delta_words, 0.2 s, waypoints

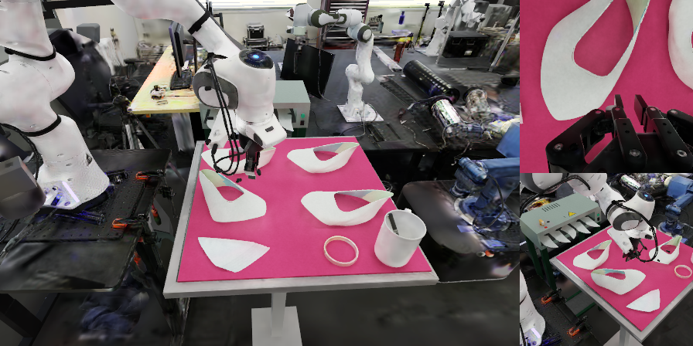R -23 514 640, -4 98 17, 15 -16 98, 22. Camera 632, 0 63 78, 100 0 0

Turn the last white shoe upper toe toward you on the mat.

R left 22 up 7 away 16 tipaway 1 cw 3 tipleft 2 open 1
